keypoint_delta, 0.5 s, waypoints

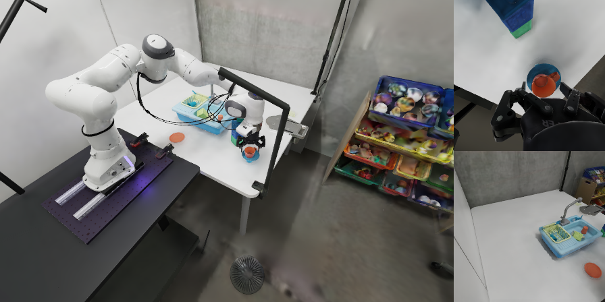R 121 774 761, 0 100 0, 100 0 -2, 87. Camera 848, 0 71 70, 100 1 0

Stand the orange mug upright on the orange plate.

R499501499538499499459500500
